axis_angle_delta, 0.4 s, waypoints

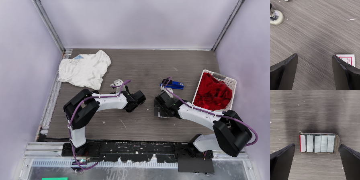R 214 -159 32, 49 3 -87, 5 -100 -1, 83. L 301 114 56, 73 46 -51, 53 -85 -1, 61. Camera -166 -1 948, 50 2 -86, 1 -100 -1

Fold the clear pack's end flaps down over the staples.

right position: 0.0 -0.7 -0.5; rotation: -0.99 -0.07 -0.13 8.5; gripper: 8.4
left position: 0.0 0.0 0.0; rotation: -0.72 -0.69 0.08 0.1; gripper: 6.2
